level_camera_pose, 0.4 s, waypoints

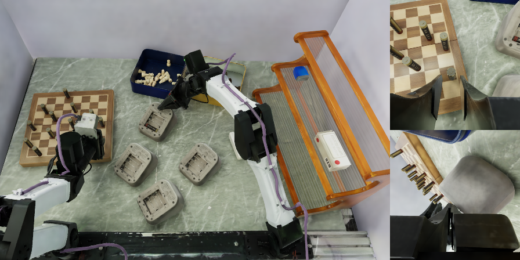R -72 888 627, -71 69 10, 62 69 -37, 0. L -273 897 495, 11 39 91, 99 0 -12, 29. Camera 968, 4 86 51, 100 -5 0
R482722407429569510562569463000 L432724374511539591599500488029

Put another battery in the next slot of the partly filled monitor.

R486728405430571509563567461000 L432723375512535593599500488028
